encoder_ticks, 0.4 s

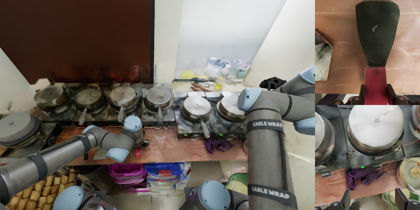R joints -111 -59 -108 -83 94 -10, 288 -538 402, 34 -6 -94, -18 -98 0, 68. L joints -115 -78 -136 -49 93 -26, 281 43 111, 13 1 -99, 1 -100 0, 34. Camera -120 -45 895, 70 -4 -71, -4 -100 2
791,1372,818,1106,3113,1934,68,735,1159,499,1486,3111,1756,34

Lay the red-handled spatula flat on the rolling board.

791,1372,818,1106,3113,1934,68,1073,1350,365,1476,3090,1952,0
